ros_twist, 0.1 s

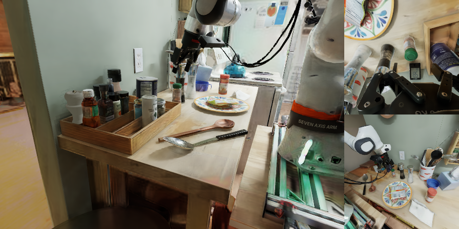R 480 -126 171, 33 -6 -94, 21 98 1, 81. Camera 109 649 293, 43 -83 -35, -88 -47 3

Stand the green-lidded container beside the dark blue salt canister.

twist: {linear: {x: -0.003, y: 0.007, z: -0.032}, angular: {x: 0.03, y: 0.01, z: -0.06}}
gripper: {position: 0.081}
